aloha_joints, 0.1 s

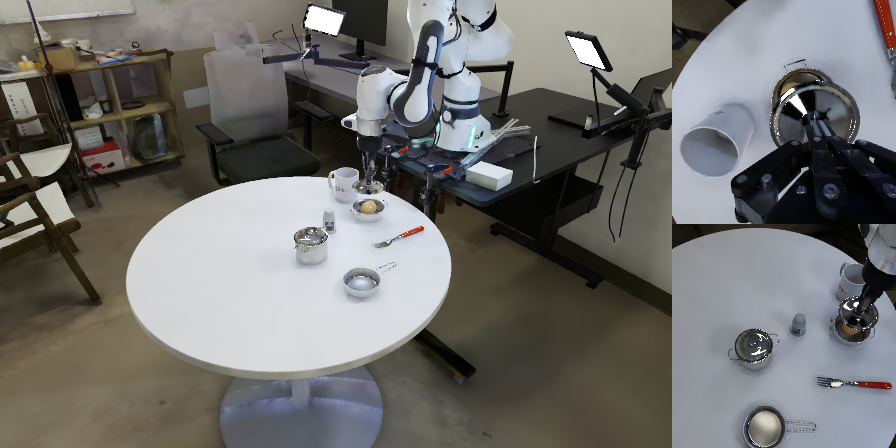R joints 38 21 -27 -153 41 169 1, 388 9 130, -1 -2 -100, 48 88 -3, 2. Camera 1220 1002 799, -49 -69 -54, -81 58 0
[0.665, 0.369, -0.467, -2.671, 0.718, 2.942, 0.026, 0.02]

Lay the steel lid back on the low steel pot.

[0.775, 0.542, -0.514, -2.588, 0.640, 2.890, 0.183, 0.00]
